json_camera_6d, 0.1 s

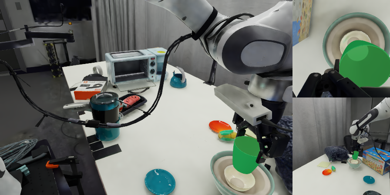R 273 140 469, 0 88 47, -19 -46 87, 77. Camera 519, 0 -88 -47
{"arm": {"position": [0.273, 0.140, 0.469], "rotation": [-0.982, 0.087, -0.170, -0.191, -0.461, 0.867], "gripper": 0.077}}

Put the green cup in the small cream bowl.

{"arm": {"position": [0.275, 0.141, 0.471], "rotation": [-0.980, 0.092, -0.179, -0.201, -0.464, 0.863], "gripper": 0.037}}
